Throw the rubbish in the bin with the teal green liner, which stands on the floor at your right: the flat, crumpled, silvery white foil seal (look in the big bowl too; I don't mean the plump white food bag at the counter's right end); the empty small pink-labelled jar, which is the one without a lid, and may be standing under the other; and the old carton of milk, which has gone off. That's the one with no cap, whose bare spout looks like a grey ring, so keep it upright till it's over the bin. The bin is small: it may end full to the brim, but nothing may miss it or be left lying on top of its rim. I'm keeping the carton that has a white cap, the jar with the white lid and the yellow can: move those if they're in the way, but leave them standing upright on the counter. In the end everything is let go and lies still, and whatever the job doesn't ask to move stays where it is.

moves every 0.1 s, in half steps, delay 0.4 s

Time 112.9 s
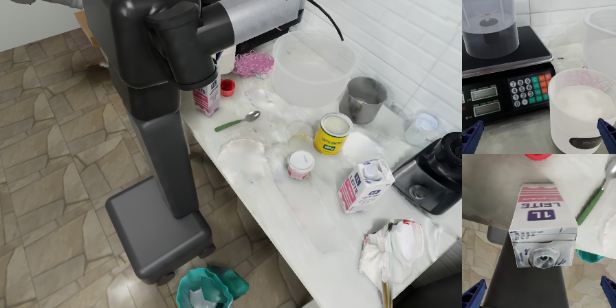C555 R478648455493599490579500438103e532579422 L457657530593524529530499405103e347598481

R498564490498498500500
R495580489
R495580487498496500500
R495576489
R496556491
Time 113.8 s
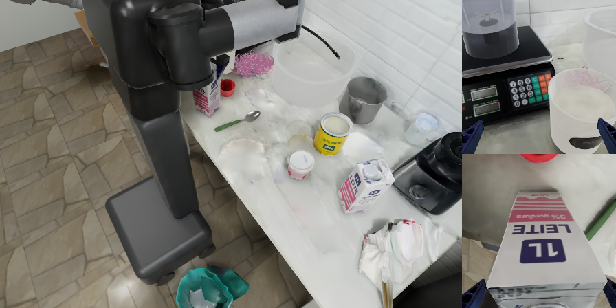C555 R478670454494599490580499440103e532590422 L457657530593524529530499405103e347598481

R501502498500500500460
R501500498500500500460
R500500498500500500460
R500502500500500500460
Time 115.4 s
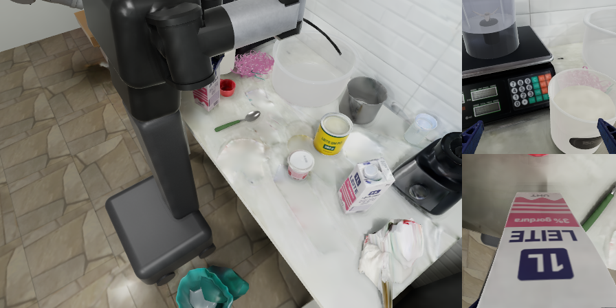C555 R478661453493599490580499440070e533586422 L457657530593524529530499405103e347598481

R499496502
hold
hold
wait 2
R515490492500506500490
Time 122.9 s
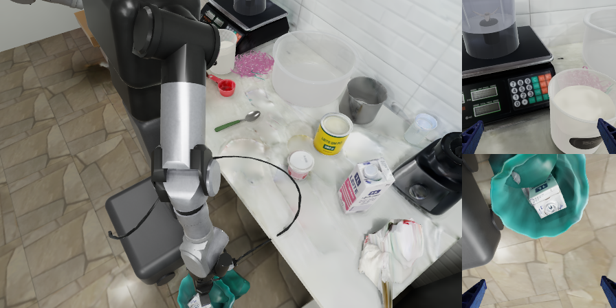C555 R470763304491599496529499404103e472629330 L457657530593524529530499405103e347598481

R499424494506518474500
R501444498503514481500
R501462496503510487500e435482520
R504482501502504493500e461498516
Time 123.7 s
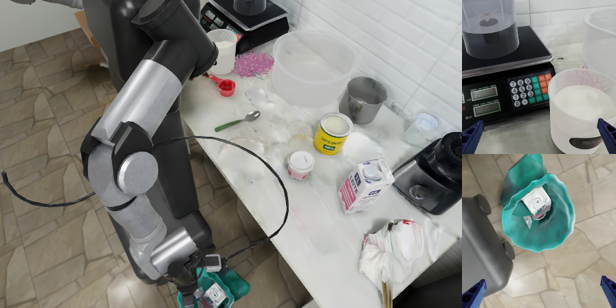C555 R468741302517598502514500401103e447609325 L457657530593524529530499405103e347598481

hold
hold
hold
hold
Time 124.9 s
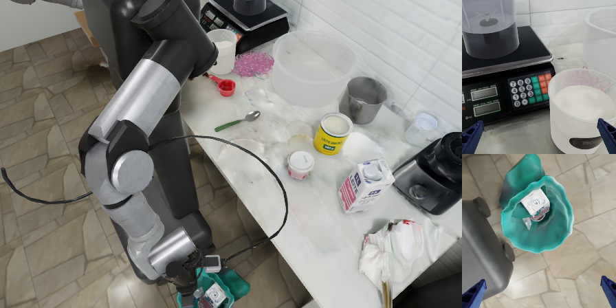C555 R468740302518598502514499401103e445609325 L457657530593524529530499405103e347598481

hold
hold
hold
hold
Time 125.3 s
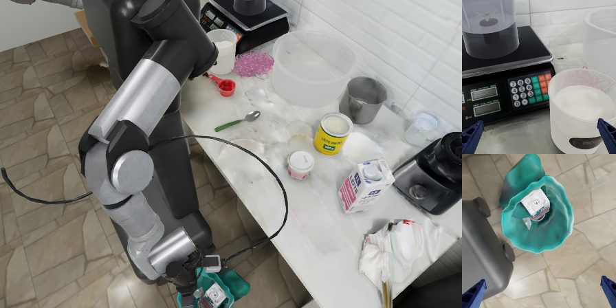C555 R468740302518598502514499401103e445609325 L457657530593524529530499405103e347598481

done
